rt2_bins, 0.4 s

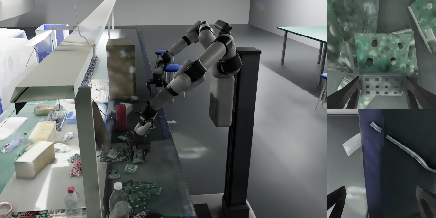R 301 -371 142, -1 2 -100, 100 1 -1, 89. L 460 281 25, 11 2 -99, -93 -34 -11, 57. Camera 492 1795 828, -10 -93 -34, -99 11 0

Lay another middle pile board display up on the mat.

0 128 128 128 128 128 128 2 126 128 134 127 128 129 122
